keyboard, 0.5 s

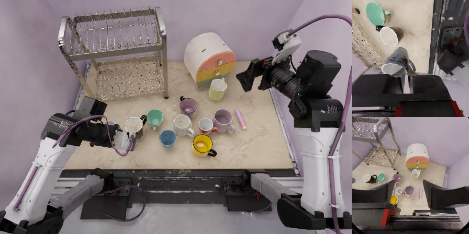R 250 437 416, -38 26 89, 92 1 39, 89. L -254 641 266, 22 94 24, -16 28 -95, 8. Camera 858, 0 87 49, 100 -1 0

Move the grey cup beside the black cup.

L> d44 f29 s19 k4 e7 j2 x8
